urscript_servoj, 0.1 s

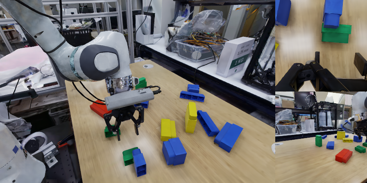R joints -20 -5 11 -159 -32 147 -59, 349 -100 71, -11 -31 -95, -97 23 4, 64. Camera 214 -398 474, 44 71 -55, 83 -55 -4
servoj([-0.3444, -0.0956, 0.1932, -2.7715, -0.5509, 2.5640, -1.0247])
rq_move(70)

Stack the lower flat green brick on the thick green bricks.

servoj([-0.3230, -0.0115, 0.3406, -2.6767, -0.8344, 2.2686, -0.6004])
rq_move(0)
